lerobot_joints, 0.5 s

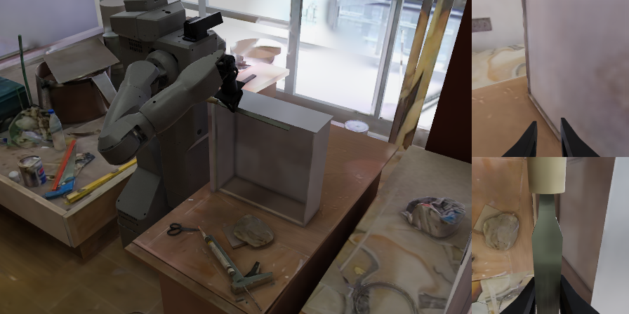R joints -77 -61 52 131 -22 18 97, 365 -130 516, -2 31 -95, 0 95 31, 19. L joints -32 19 3 -127 17 16 24, 421 183 188, 82 -53 -21, -53 -85 6, 20. Camera 1199 -1331 1299, -47 68 -56, 82 57 0
{"right_j1.pos": -76.8, "right_j2.pos": -61.5, "right_j3.pos": 51.8, "right_j4.pos": 130.9, "right_j5.pos": -22.3, "right_j6.pos": 17.6, "right_j7.pos": 97.4, "right_grip.pos": 21, "left_j1.pos": -32.2, "left_j2.pos": 19.3, "left_j3.pos": 3.5, "left_j4.pos": -127.2, "left_j5.pos": 16.5, "left_j6.pos": 16.4, "left_j7.pos": 23.9, "left_grip.pos": 23}

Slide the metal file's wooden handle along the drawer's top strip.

{"right_j1.pos": -97.1, "right_j2.pos": -34.3, "right_j3.pos": 74.2, "right_j4.pos": 122.7, "right_j5.pos": -15.8, "right_j6.pos": -0.3, "right_j7.pos": 99.3, "right_grip.pos": 0, "left_j1.pos": -25.8, "left_j2.pos": 28.5, "left_j3.pos": 2.4, "left_j4.pos": -124.3, "left_j5.pos": 24.3, "left_j6.pos": 8.7, "left_j7.pos": 43.3, "left_grip.pos": 0}
